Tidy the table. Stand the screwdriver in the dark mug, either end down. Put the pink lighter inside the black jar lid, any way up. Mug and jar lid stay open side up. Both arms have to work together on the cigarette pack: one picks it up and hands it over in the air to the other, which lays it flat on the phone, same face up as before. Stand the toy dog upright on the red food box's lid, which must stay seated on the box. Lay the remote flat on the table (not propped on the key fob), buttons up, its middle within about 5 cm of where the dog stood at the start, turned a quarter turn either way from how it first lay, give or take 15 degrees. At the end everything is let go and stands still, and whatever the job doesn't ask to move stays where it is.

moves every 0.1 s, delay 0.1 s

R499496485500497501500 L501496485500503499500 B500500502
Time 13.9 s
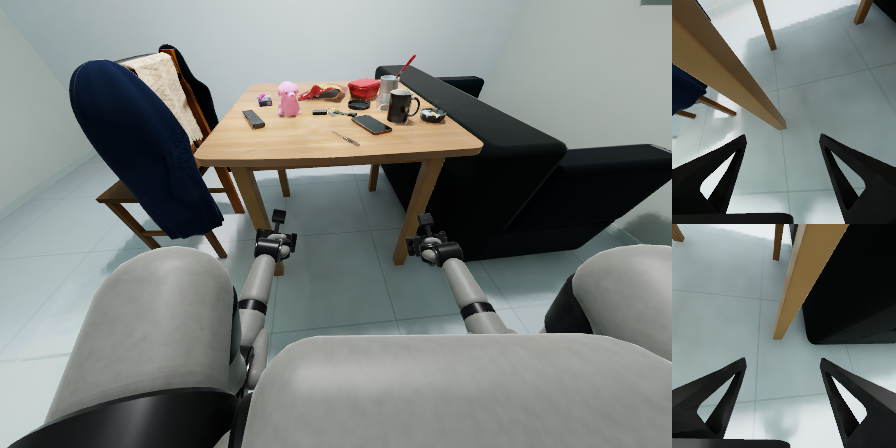C546 R586657380510566574598480505089e580602261 L449653381485565574597522500089e460602262

R499491471501493502500 L502494470500507498500
R497486454500487503500 L502491451500513497500
R498482443499483504500 L502490439498517496500
R497468449500477505500 L503477443499523496500
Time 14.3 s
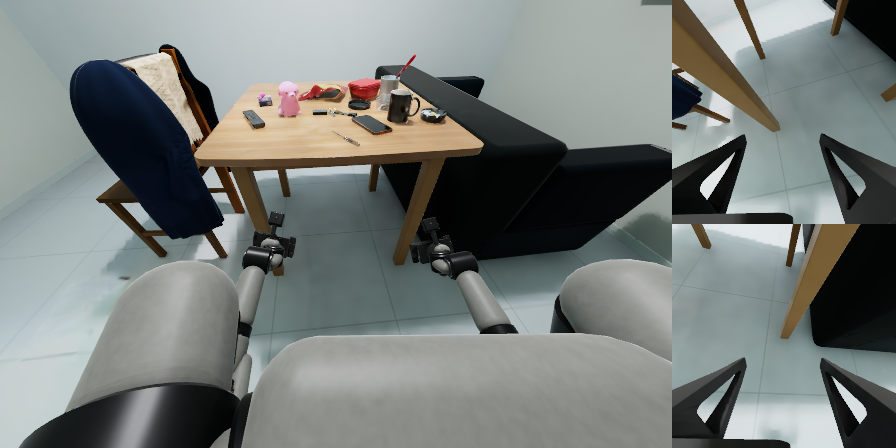C546 R584651368497564576597484518089e587603249 L452645370499562578597518487090e453602249

R493460456500473505500 L509468452499527495500
R490450470501472505500 L510459467500528495500
R488442482502471506500 L512455477499528494500
R488438490501472506500 L511449486499528494500
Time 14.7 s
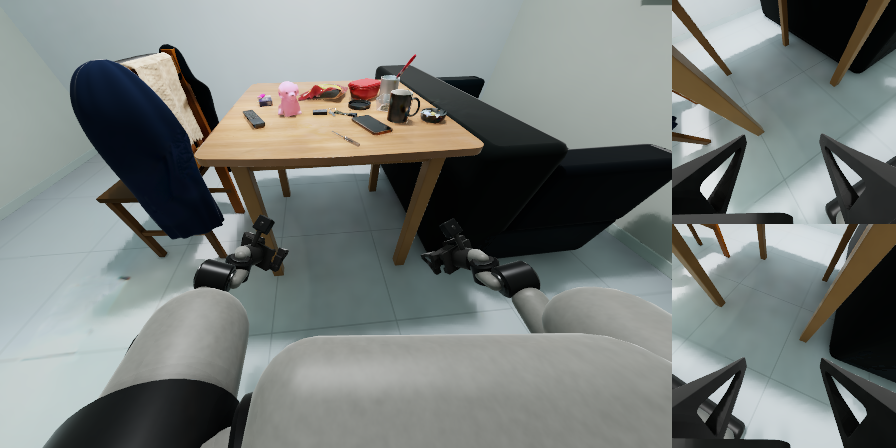C546 R582634353464563569585492551089e603595233 L456630353534561572587509451090e438595233

R489436494500473506500 L510442491499528495500
R490437497500476505500 L508443494499524496500
R493439500501480504500 L506444497500520496500
R496452499501486502500 L504456497500514497500
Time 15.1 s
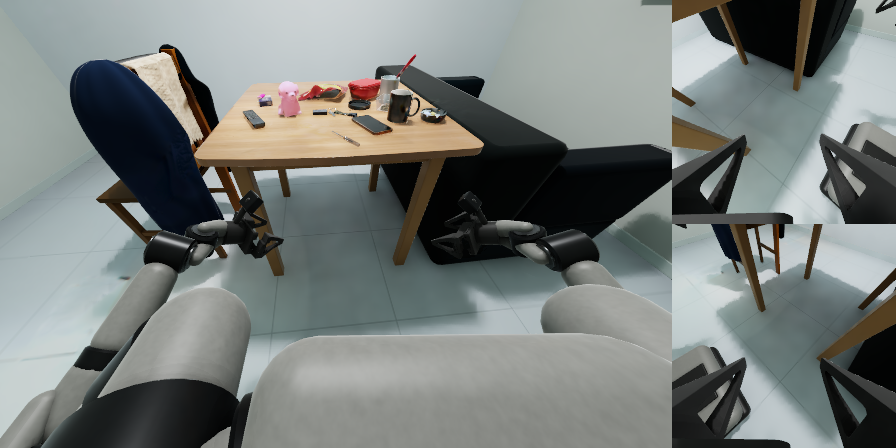C546 R578609350436558551562500578089e613585236 L461607349563557553563502423090e428585235

R499463498501490502500e513482510 L499466497500510499500
R501480499500495501500e509488505 L498483498499505499500e491488505
R502494500 L497496500e495492502
R501498500 L496501501
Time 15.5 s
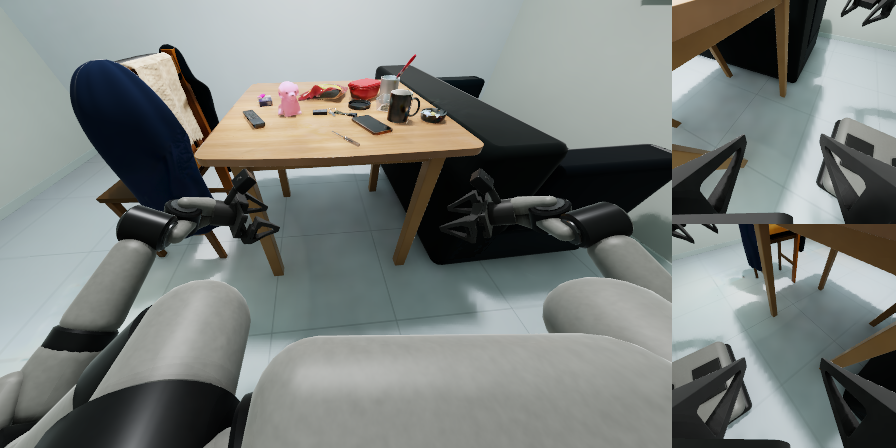C546 R576597349429556543552500585089e617580240 L463595348571556543552501415090e424580239

R502499500 L496501501
L496501502
L496501502
L497501501
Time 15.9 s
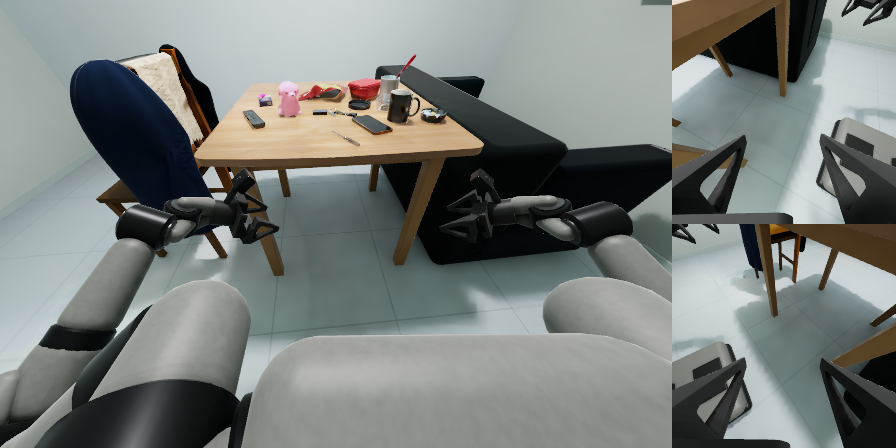C546 R576597349429556542552501586089e617579240 L462595348571556544552500415090e423580239

R501499501
hold
R501492500e500493500 L499493500e500493499
R500485500e500486500 L499486500e500486499
R499482500e498481499 L500483500e502481499
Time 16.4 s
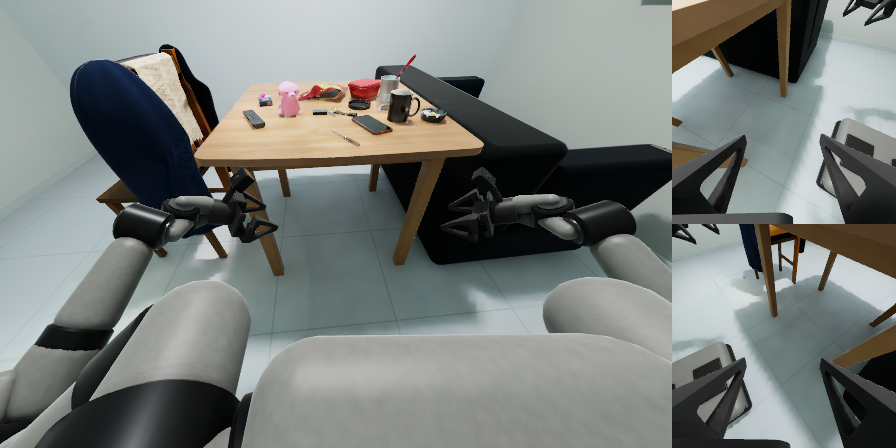C546 R577595349429556543552501585089e618579240 L462593348571555544553501415090e423578239

R499483500e495479499 L501484499e505479498
R499480500e494476498 L502480499e506476498
R498479500e495475498 L503479499e505475499
R498478499e497475499 L503478499e504476499
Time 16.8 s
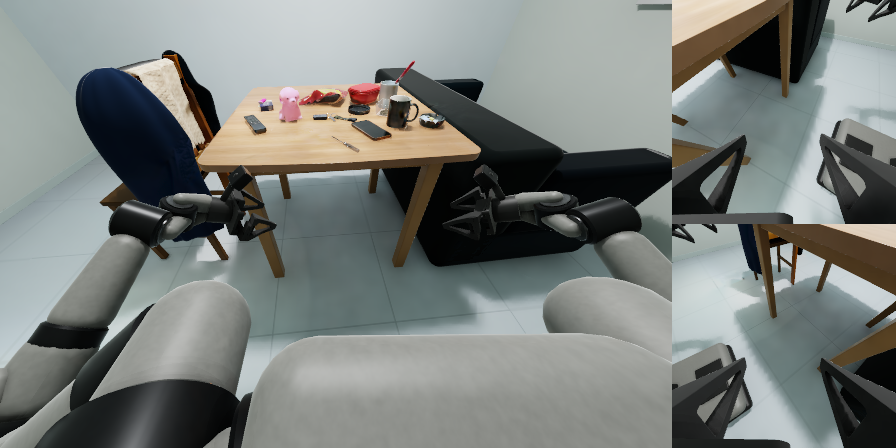C546 R575595352430556543552500585089e616579243 L458594351570556545553501415090e419579241

R498479500e496476498 L502479499e505478499
R499478500e496475498 L501478499e505476498
R498478500e496475498 L502478499e504476499
R498479500e496476498 L502480499e505477498
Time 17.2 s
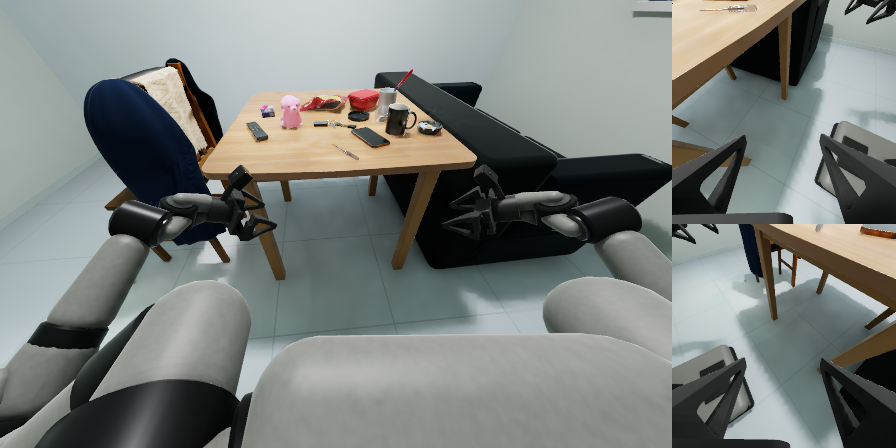C546 R572594352429556543552501585089e613578243 L456593351570556544553501415090e417578242

R498478500e495475498 L502479499e505475498
R498478500e496475498 L503479499e505476498
R498479499e495476498 L502480499e506477498
R499479499e495474497 L501479499e506475498
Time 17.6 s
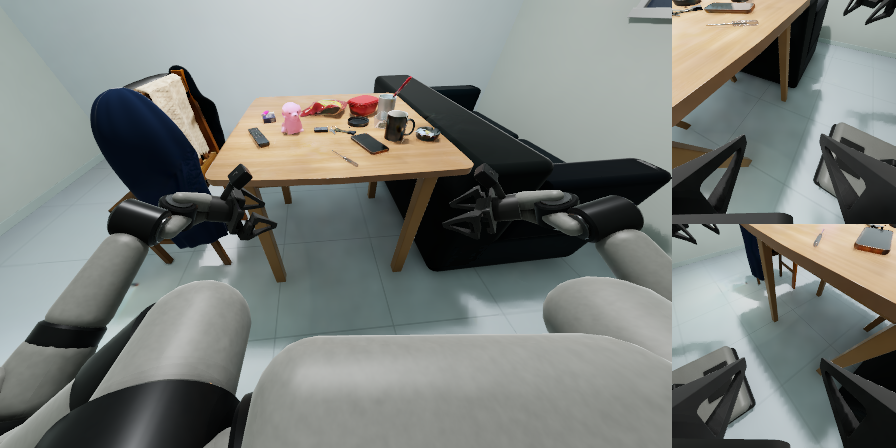C545 R574593349430556544554500584089e613577240 L458592350571556543552501414090e417577241

R498478500e495475498 L502478499e505475498
R497478500e496476499 L503478499e504476499
R498479500e496477498 L502480499e505478498
R499478500e496475498 L501478499e505476498
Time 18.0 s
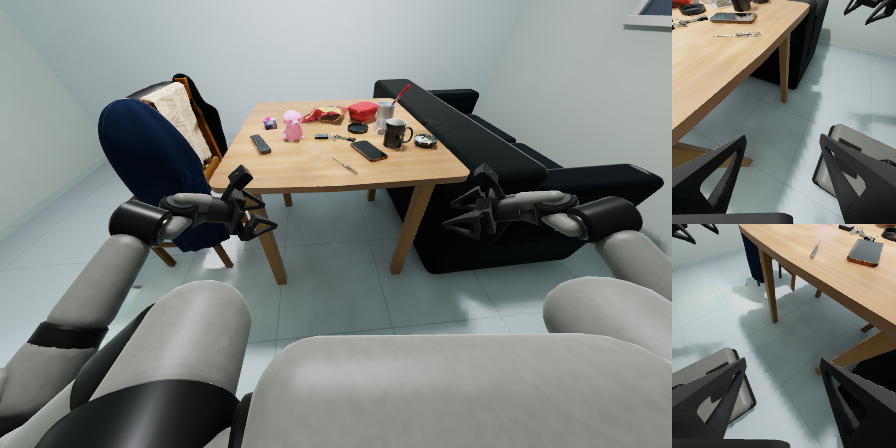C545 R568595350430556544553500585089e608579241 L452594350570556544552501415090e411579241

R497478499e496475498 L503478498e504476498
R498480499e496476498 L502480499e505477498
R499479499e495475498 L501479499e505475498
R498478500e496475498 L502478499e505475499
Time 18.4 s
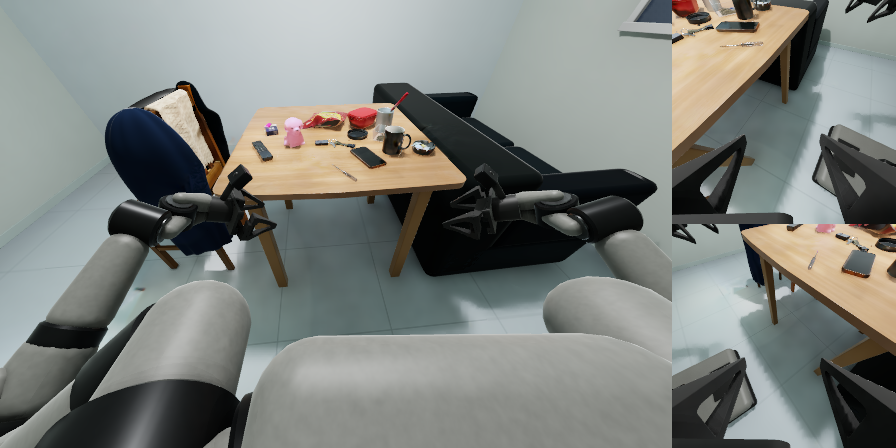C546 R572596351430556544553500585089e612581242 L456595351570556544552501415090e416580242

R498479500e495476498 L502480499e506477498
R499479500e495474498 L501479500e506475498
R498478500e495475498 L502478499e505475499
R498477500e496476499 L503478499e504476499
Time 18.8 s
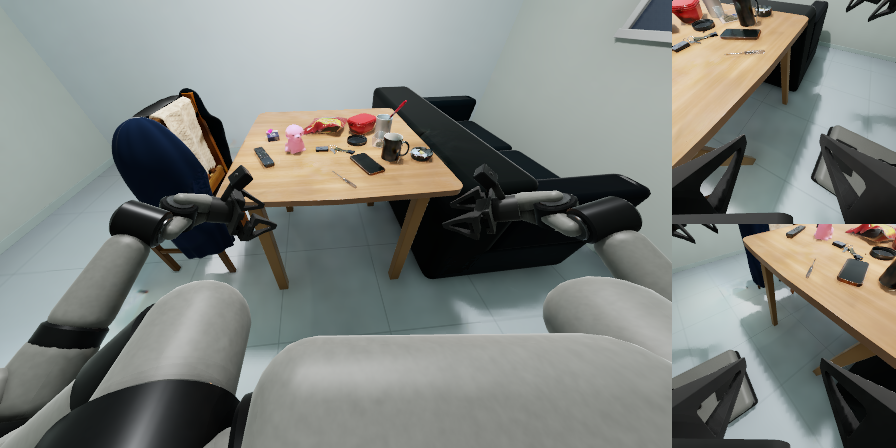C546 R572594352430556544553500585089e613578242 L456593351570556544553501415090e416578242

R498479500e496477498 L502480499e505478498
R498479499e496475498 L501479499e505476498
R497479499e496475498 L502478499e504476498
R498479500e496476498 L502480499e505477498
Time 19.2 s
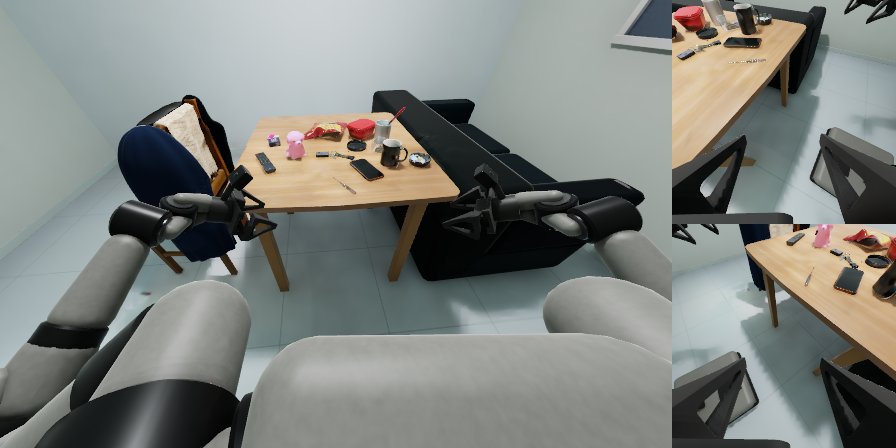C546 R571591350430556543553500585089e611575240 L456590349571556544552501415090e415574240

R499478500e495475498 L501479499e506476498
R498478499e496475498 L502478499e505476498
R498478499e497476498 L503478499e503476499
R498479500e497477499 L502480499e504477499
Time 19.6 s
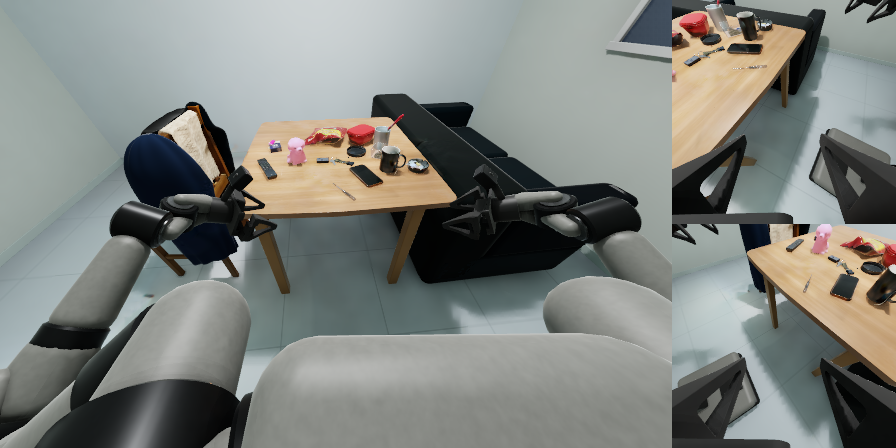C546 R570595350430556544553500585089e610579241 L455594350571556544552501415090e414579241

R498479500e496475498 L501479499e504476498
R497478499e497475498 L502478499e504476499
R498479500e496476498 L502480499e504477499
R499478501e495475498 L501479500e505476498
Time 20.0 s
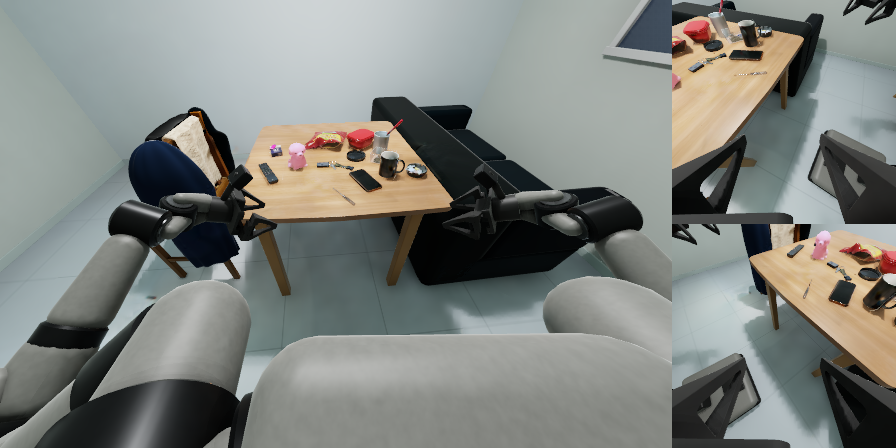C545 R576596351429556543552500585089e617580242 L460594350570556544553501415090e420580240

R498478500e496476498 L502479499e504476499
R498479499e495476498 L502480499e505477498
R499478500e495475498 L501478500e505475498
R499478500e496475498 L501478500e505475499
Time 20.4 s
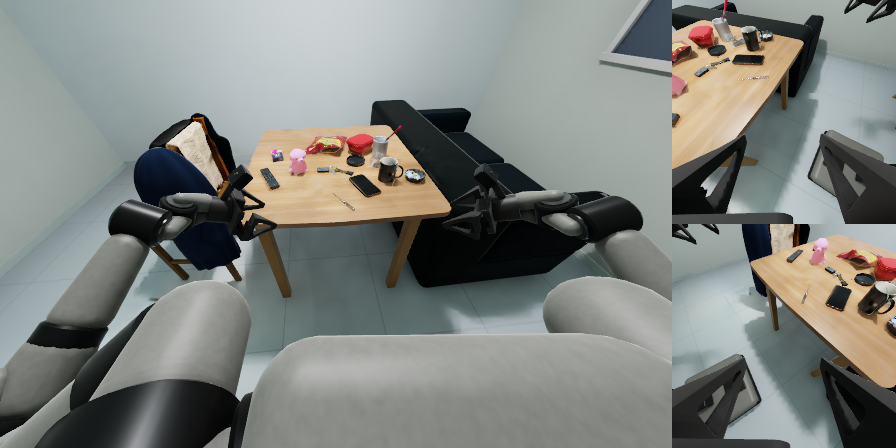C545 R572593350429556543552500585089e612577242 L456592350570556544553501415090e416577240

R499480500e495476498 L501480499e506477498
R499478500e495474498 L501478499e506475498
R498483500e495480498 L502483499e505480498
R498490500e496488499 L503491499e504488499
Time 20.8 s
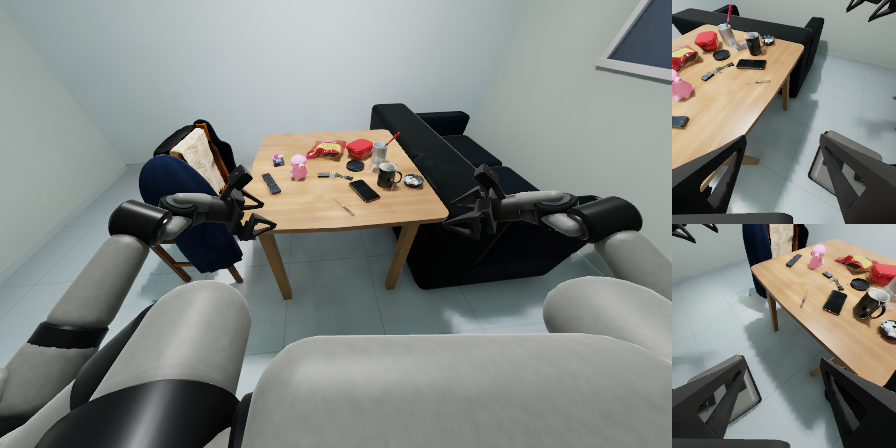C546 R574594350430556544553500585089e614579241 L457593351570556544553502415090e417579241

R497497500e497495499 L503497499e504495499
R497500499e497497498 L502500499e504498499
R498501499e497497498 L503501498e504498498
R498500500e497497498 L503501498e504498498
R498500500 L503501498
R498500499 L502500499
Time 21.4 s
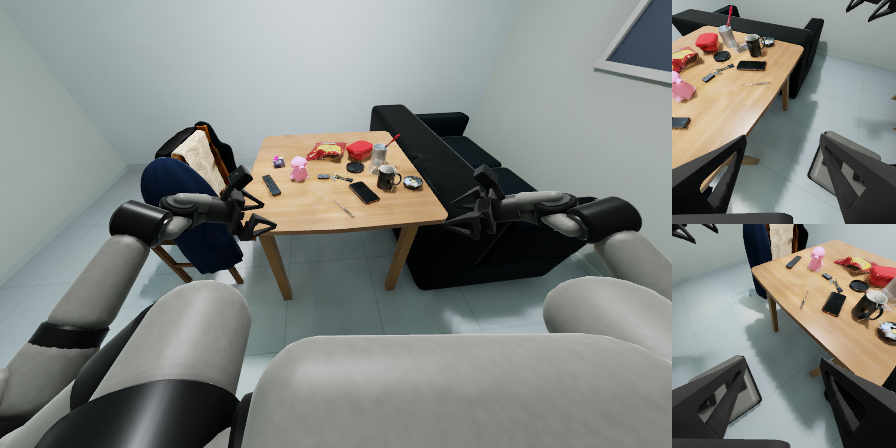C545 R570598348430556543553500585089e610582239 L454597348570556544553501415090e414581238

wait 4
B505500500
B510501500
B515501500
B518501500
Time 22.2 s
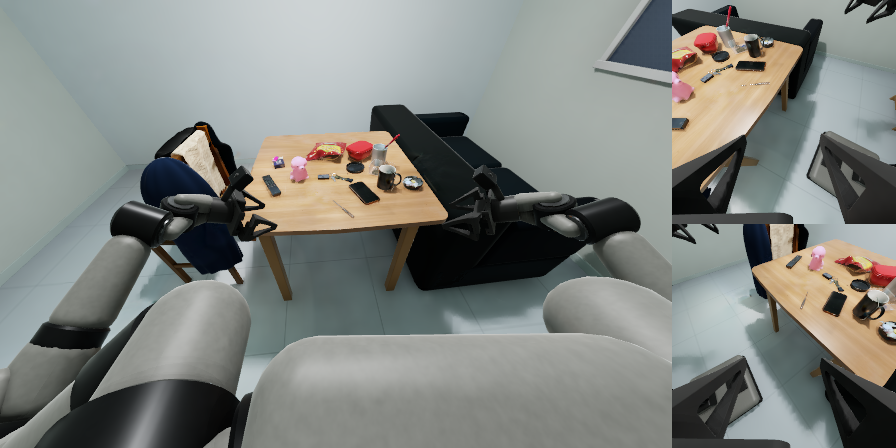C545 R571596352429556543552501585089e612579243 L455595351570556544553501415090e416579242

B519502500
B519502500
B519502500
B519502501
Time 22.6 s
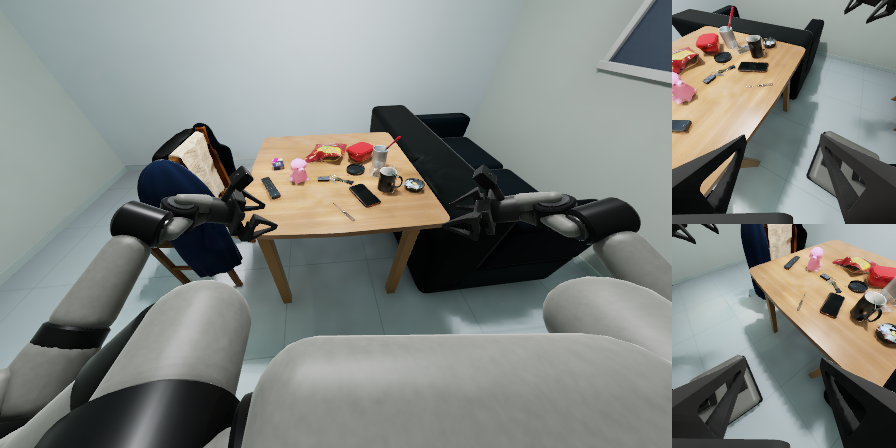C545 R570593355429556542552501586089e612577246 L454592353570556545554501416090e416577243

B519502501
B519502500
B519502500
B519502500
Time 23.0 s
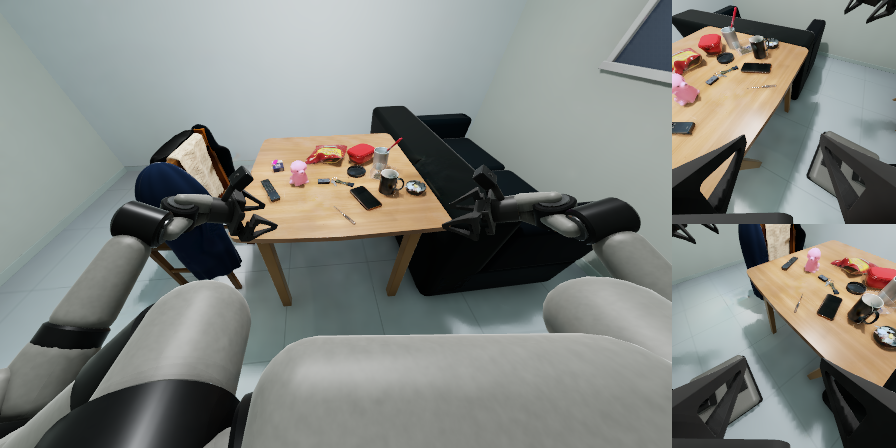C546 R573596350430556544554501584089e611579241 L457595352571556543551501414090e415579244

B519502500
B519502500
B519502500
B519502500
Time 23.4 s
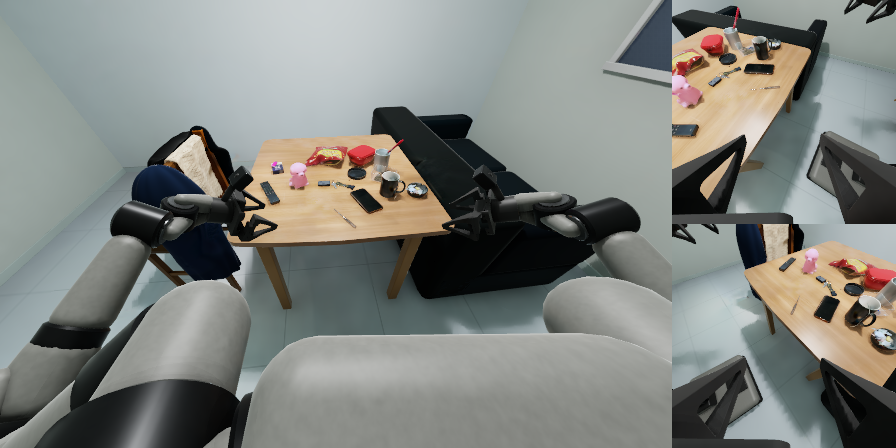C546 R575593352430556543553501585089e616577243 L459592352570556544553501415090e420577242

B519502500
B519502500
B519502500
B518502500
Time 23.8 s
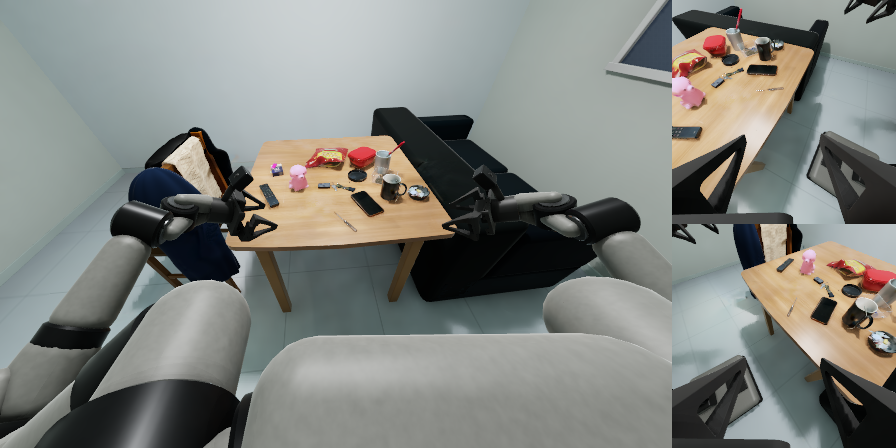C546 R575599350429556543552501585089e615583241 L459598349570556544553501415090e419582240

B518502500
B518502500
B519502500
B519502500
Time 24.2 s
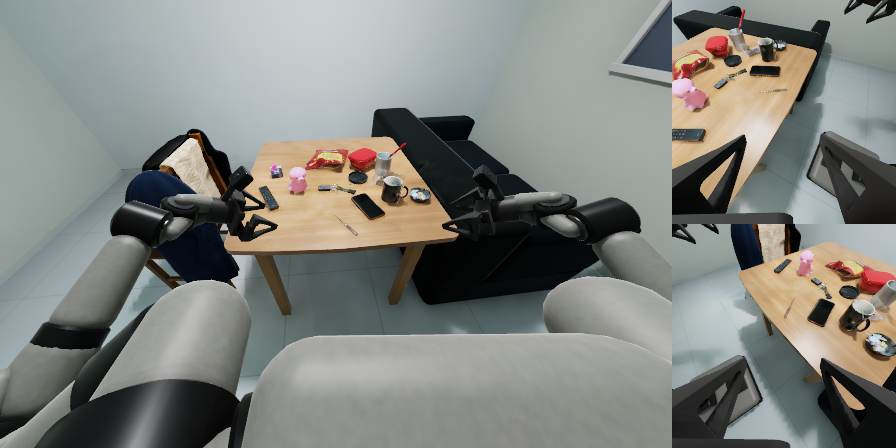C546 R572598352430556543553501585089e612582242 L456597352570556544552501415090e416582243

B519502500
B519502500
B519502500
B519502500
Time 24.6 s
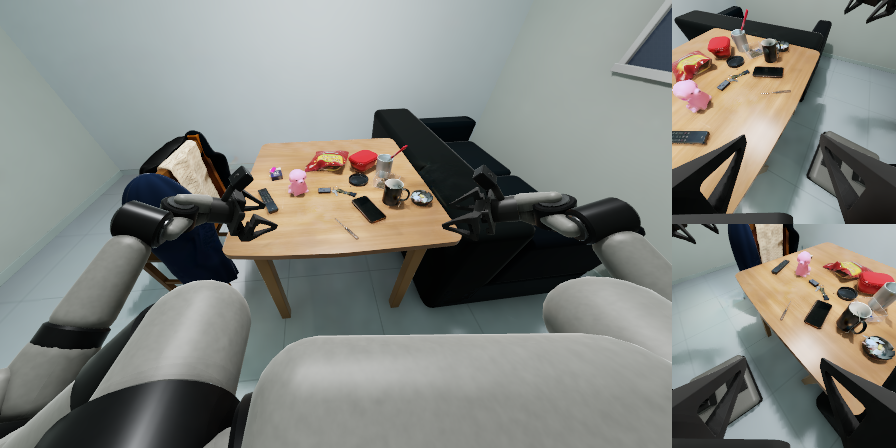C546 R571595356429556543552501585089e611579248 L455594356570556544553501415090e415578246

B519502500
B519501500
B519501500
B519502500
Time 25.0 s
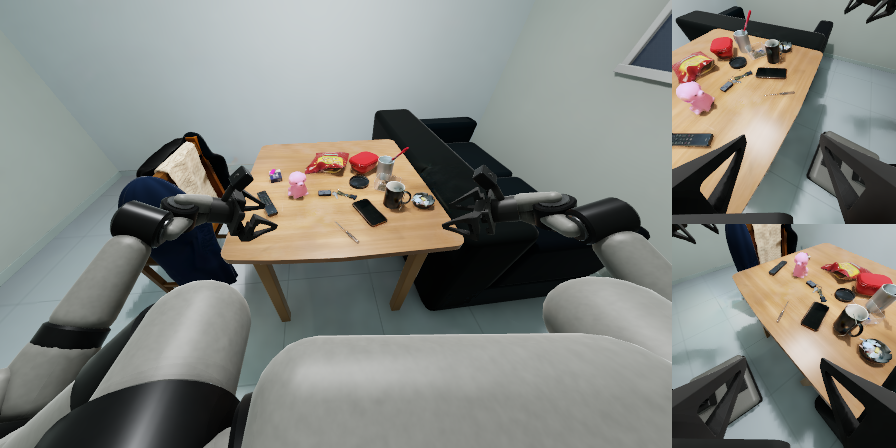C545 R578597355429556542551501586089e619581247 L462596353570556545554501416090e423581243

B519502500
B519502500
B519502500
B519502500
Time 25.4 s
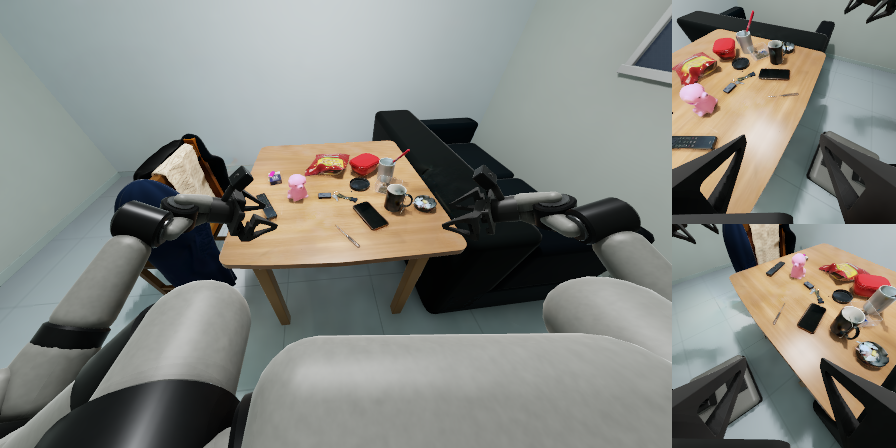C546 R575599351430556544553501585089e614583241 L459598351571556543552501415090e418582242

B519502500
B519502500
B519502500
B519502500
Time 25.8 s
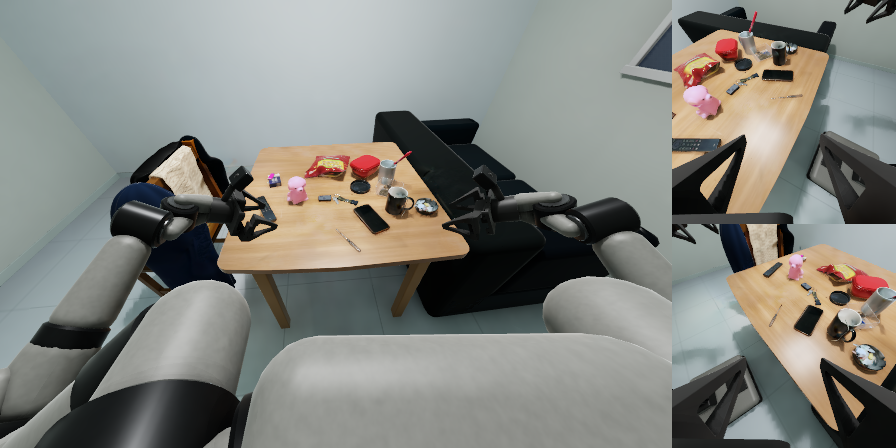C545 R572595353429556543552501585089e613579244 L457594352570556544553501415090e417579243

B519502500
B519502500
B519502500
B519502500
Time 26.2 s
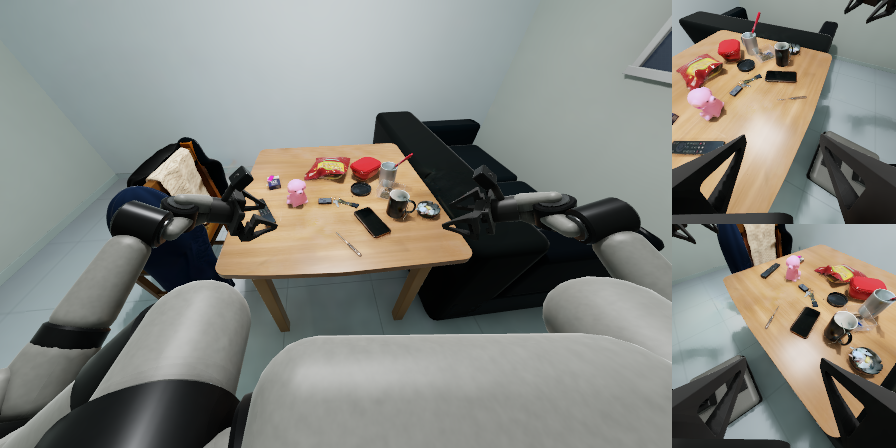C546 R572598353430556543553501585089e612582244 L456597353570556544553501415090e416582243

B519502500
B519502500
B519502500
B519502500
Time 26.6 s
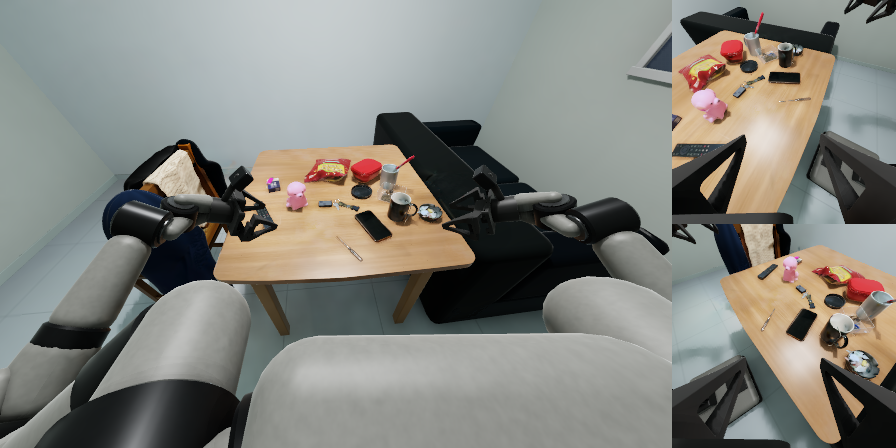C546 R573596353429556543552501585089e614580244 L457595352570556544553501415090e418580242

B519502500
B519502500
B519502500
B519502500
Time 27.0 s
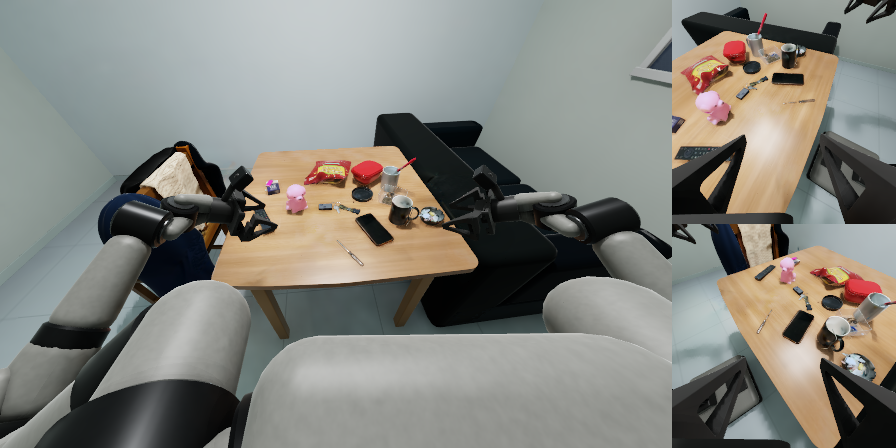C546 R569596353430556543553501585089e609579243 L453594352570556544552501415090e413579243

B519502500
B519502500
B519501500
B519501500
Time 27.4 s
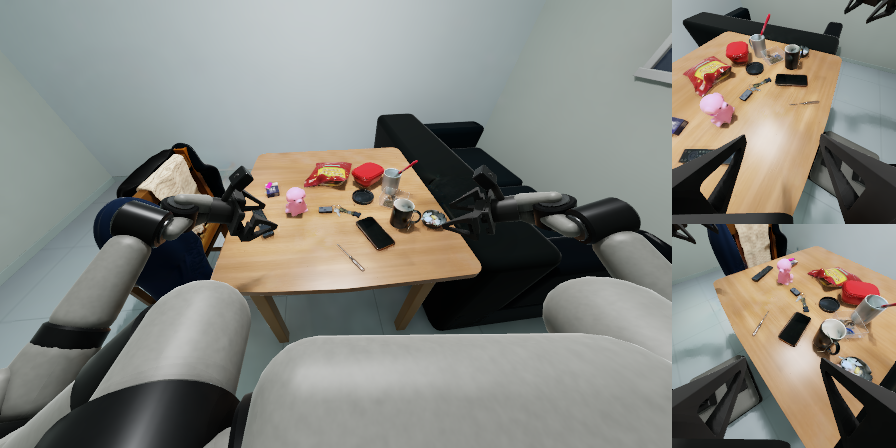C546 R569601354430556544554501584089e607585245 L453600356571556543551501414090e411585247

B519502500
B519502500
B519502500
B518502500
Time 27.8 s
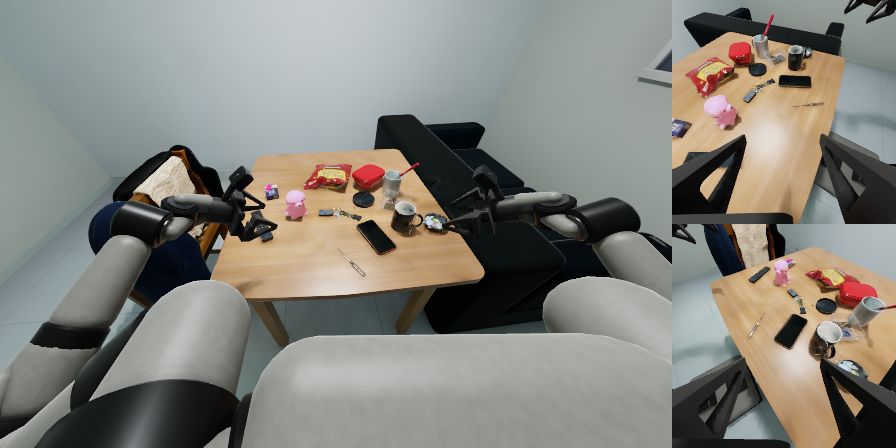C545 R576593356430556543553501585089e616577247 L461592356570556544552501415090e421577246

B518502500
B518502500
B519502500
B519502500
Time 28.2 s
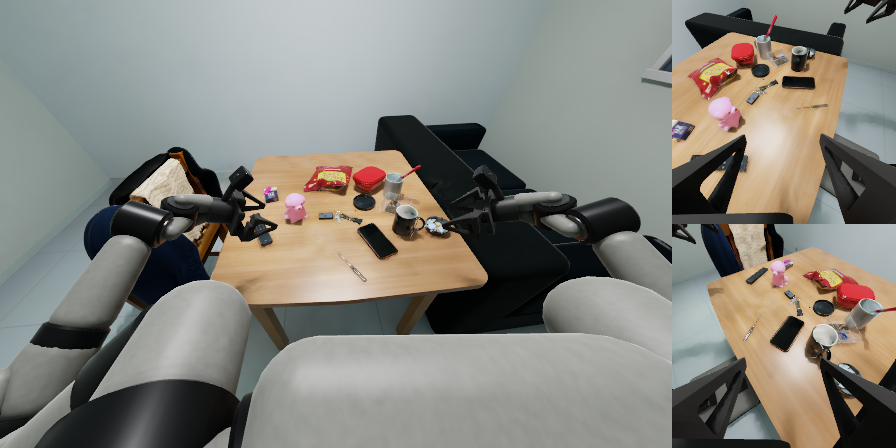C546 R570597351430556543553501585089e610581242 L454596351570556544552501415090e414581241

B519502500
B519502500
B519502500
B519502500
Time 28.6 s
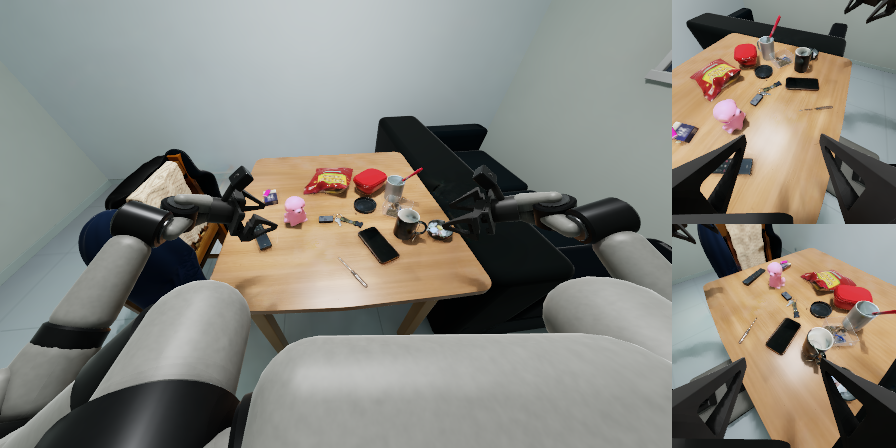C546 R572597353430556543553501585089e612581244 L457596353570556544552501415090e416580244

B519502500
B519502500
B519502500
B519502500
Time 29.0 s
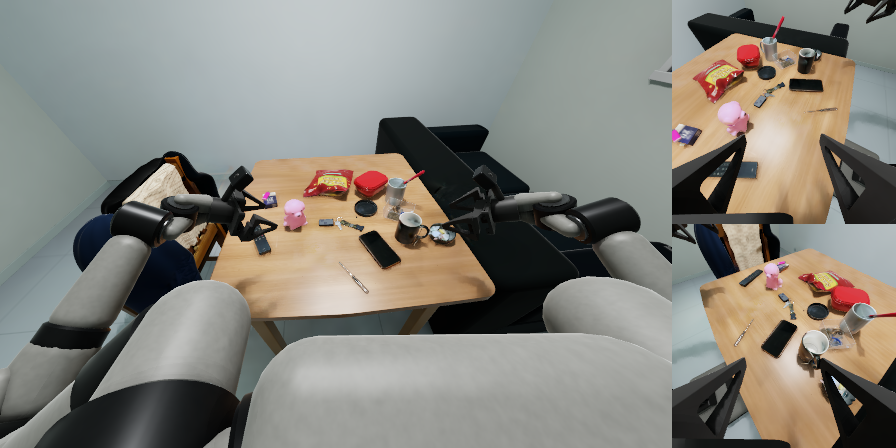C545 R574595355429556543552501585089e615578246 L458593353570556544553501415090e419578244

B519502500
B519502500
B519502500
B519502500
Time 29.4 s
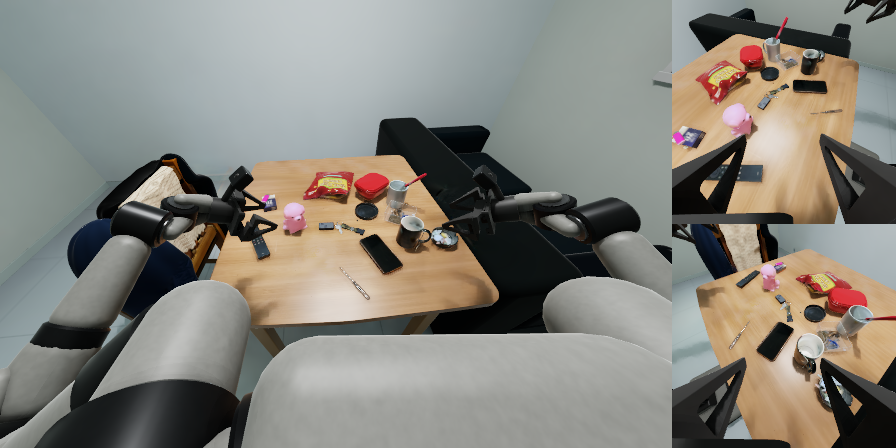C545 R574596354430556543552501585089e615579245 L459594353570556544553501415090e419579243

B519502500
B519502500
B519502500
B519502500
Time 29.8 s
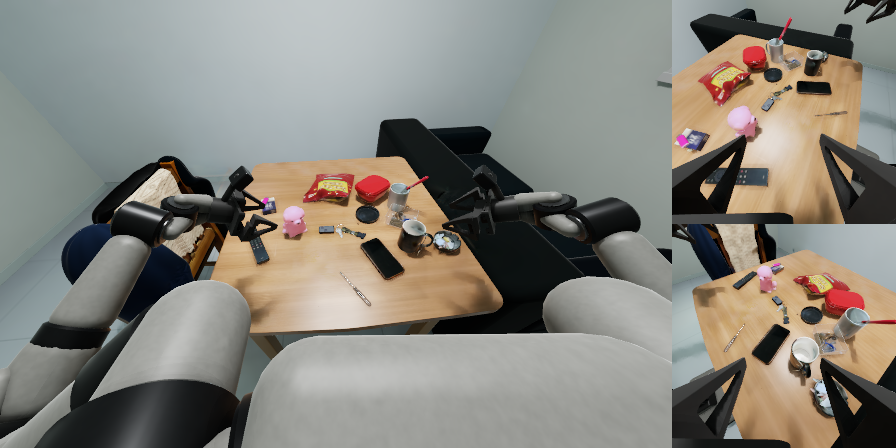C545 R571595353429556543552501585089e612579244 L455594351570556544553501415090e416579242

B519502500
B519502500
B519501500
B519501500
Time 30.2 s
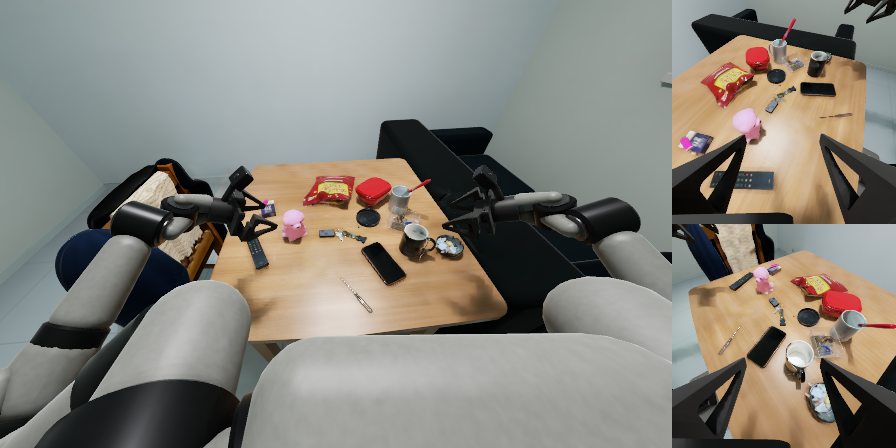C546 R574599356429556543552501585089e616583247 L459598354570556544553501415090e420582244

B519502500
B519502500
B519502500
B519502500
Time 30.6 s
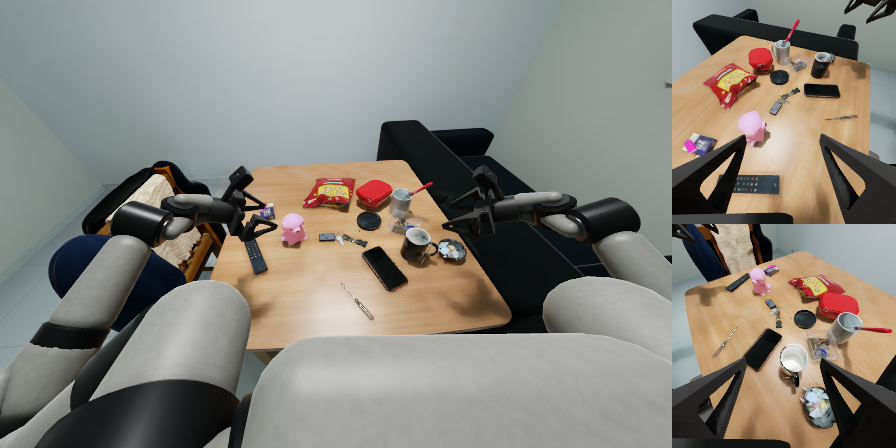C545 R570592351430556544554501584089e609576241 L454591352571556543552501414090e413575243

B519502500
B519502501
B519502500
B519502500
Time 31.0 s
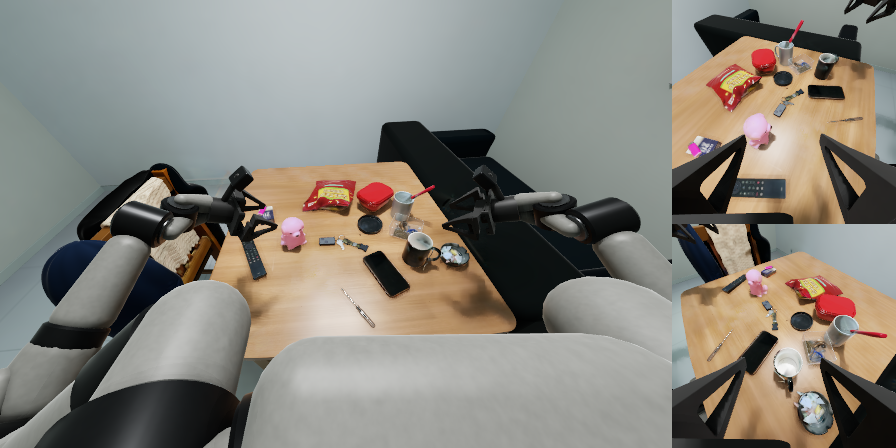C545 R571597353429556543552501585089e612580244 L455595351570556544553501415090e416580242

B518502500
B518502500
B519502500
B519502500
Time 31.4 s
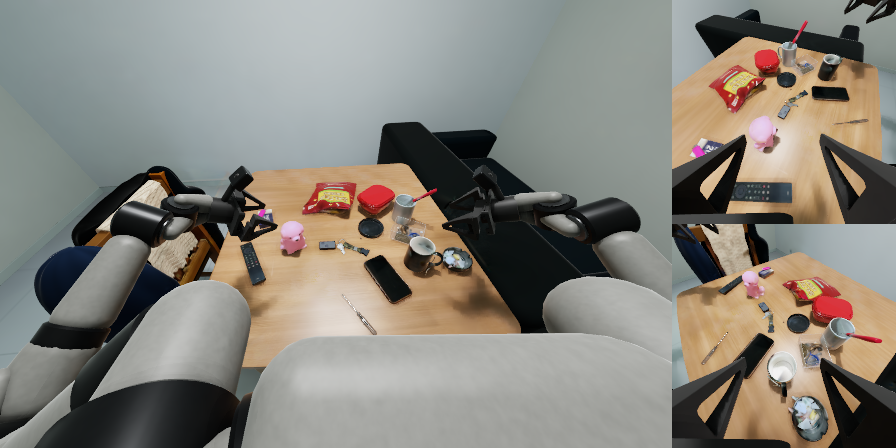C546 R572595357429556542552501586089e614579248 L457594354570556545554501416090e418579245

B514501500
B509501500
hold
hold
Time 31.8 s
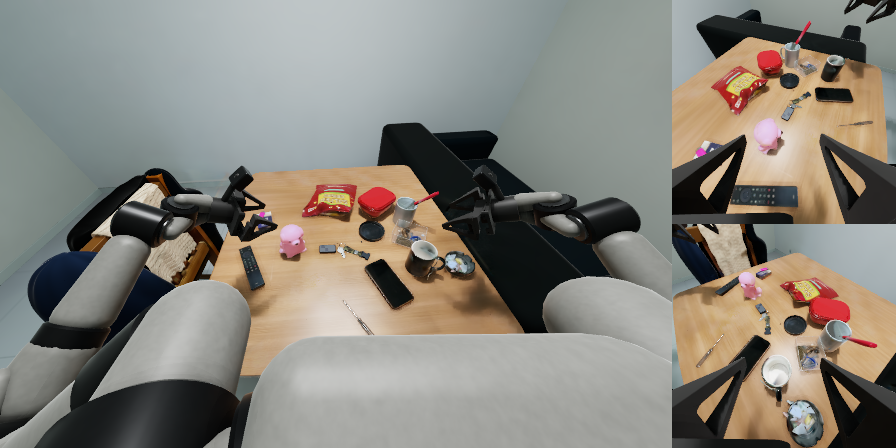C546 R571596353429556543552501585089e613580244 L456595351570556544553501415090e417580242

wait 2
B505503500
B510504500
B514506500
B516507500
B517507500
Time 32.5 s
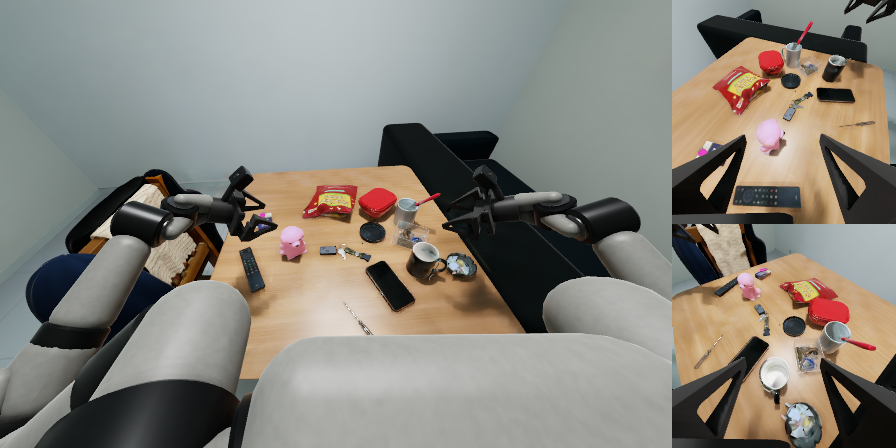C545 R574595353429556543552501585089e615579244 L458594352570556544553501415090e419579242

B517507500
B517507500
B517507500
B512505500
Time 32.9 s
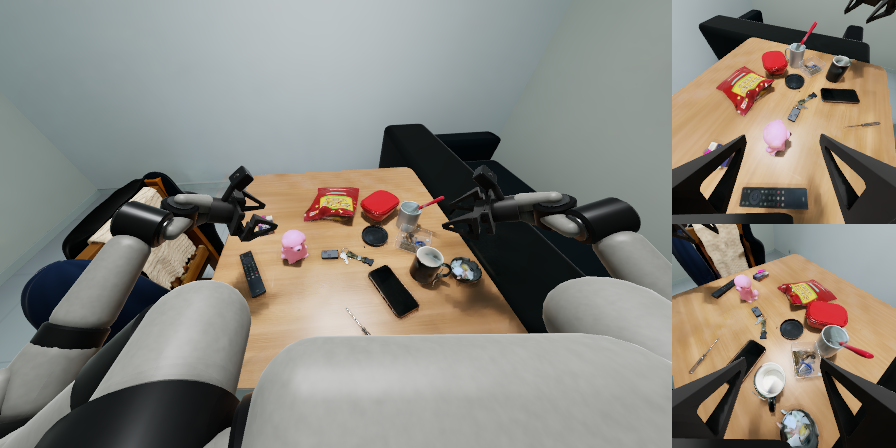C546 R570595350430556543552501585089e611578240 L454593349570556544553501415090e415578239

B508504500
hold
hold
hold
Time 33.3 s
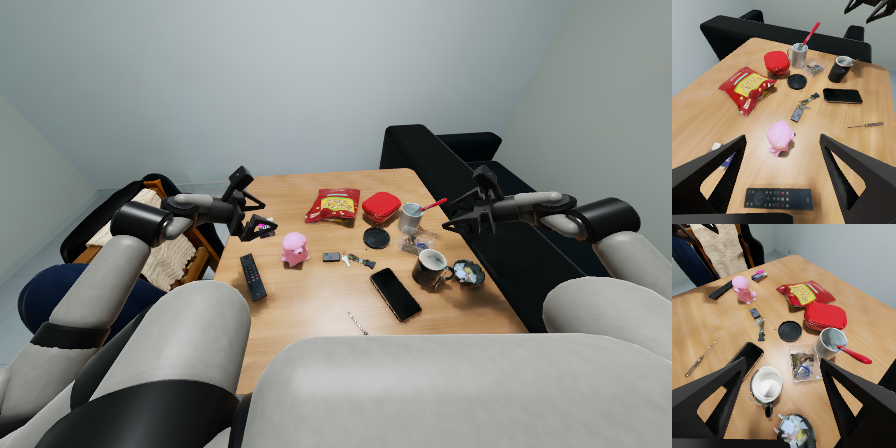C545 R572596352429556543552501585089e613580244 L456595351570556544553501415090e417579242

hold
R485503501499502499500 L499501501500502500500
R470506501499504497500 L498502503500505500500
R450509500498504497500 L496505506500508500500
R444509502498505496500 L495505508500509501500
R453506502498504497500 L495503507500507502500
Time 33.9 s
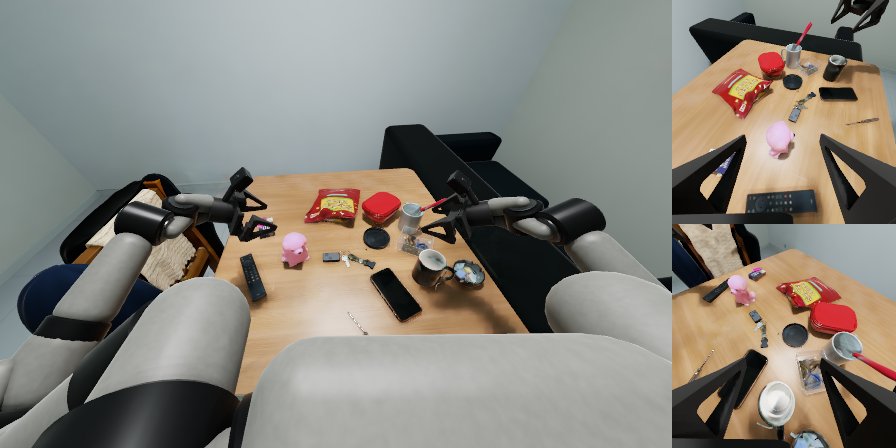C545 R558601352434560545557501582089e612581247 L456597352574555538546500411090e416578244

R466501504500503497500e498497521 L495502507501506501500
R472502505500503497500e498496520 L495503507501506501500
R470505502499503498500 L495504506500506501500
R456506502499504498500 L493504509500509501500
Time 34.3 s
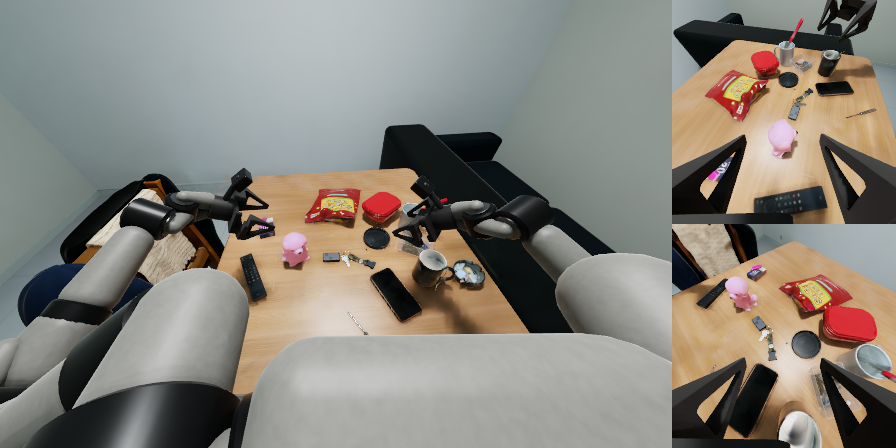C545 R542604353438563546560501580089e609582256 L455599355577555531538500407090e415575249

R443508504499505497500 L491507513500512501500
R436507505498504498500e461517538 L490506513501511501500
R440506509499506497500e455516537 L492500513502509501500
R438507506499505497500 L496500511501508500500
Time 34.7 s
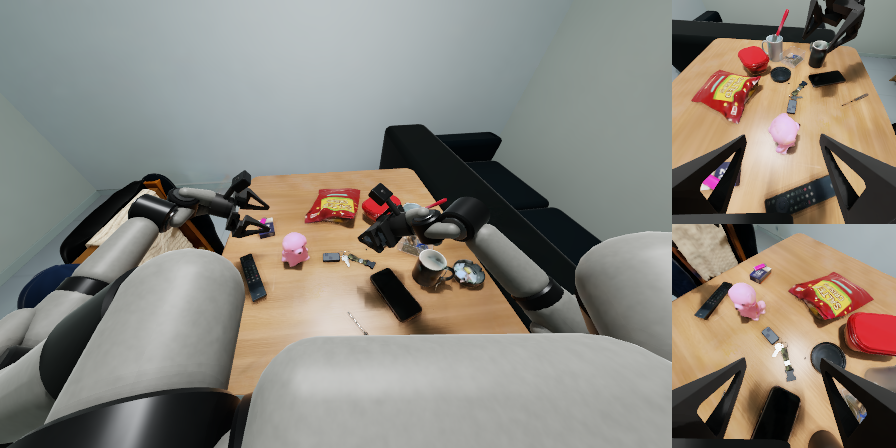C545 R519610352443567547565501576089e596589267 L452603358581556519523500403090e414571257

R435508505498505498500 L497501509501507500500
R435510505497505498500 L497500507501506500500e502490516
R434509504497505498500 L498500505501506500500e500487514
R438507503497505498500 L497498503500504500500
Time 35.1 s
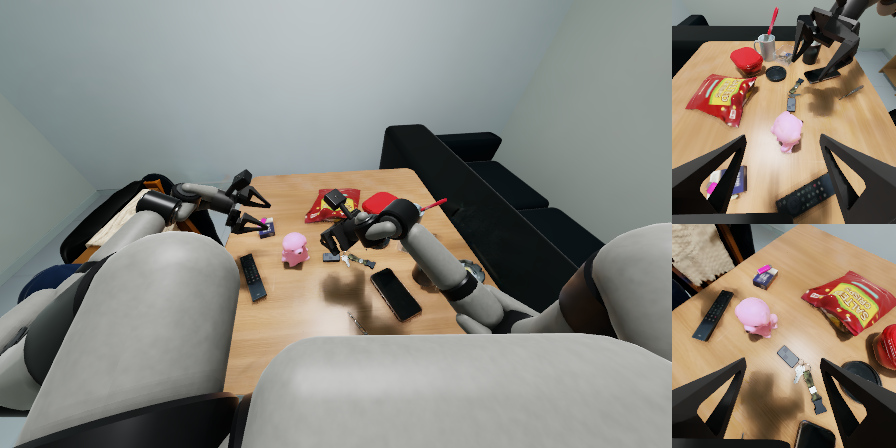C545 R494615353450571549570500571089e573596276 L451605361582556511513500401090e416569264

R442507502497505498500 L497495503
R454507500497504498500e441504497 L499497501
R463506499497503498500e448502493 Le496490500
R478503497497502500500 Le496490500
